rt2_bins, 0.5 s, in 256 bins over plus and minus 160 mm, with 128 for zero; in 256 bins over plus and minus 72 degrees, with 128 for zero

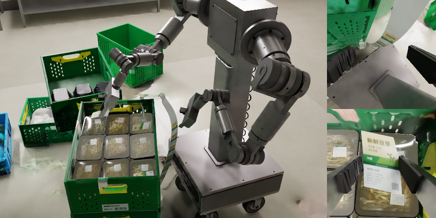R 632 -96 824, 47 -13 -87, -25 -97 2, 53. L 216 -3 734, 16 -55 -82, -58 -73 37, 76. Camera 869 1471 1905, -28 -77 -56, -94 34 0

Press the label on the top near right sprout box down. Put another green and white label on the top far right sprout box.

0 128 128 128 128 128 128 129 108 98 61 138 98 86 54
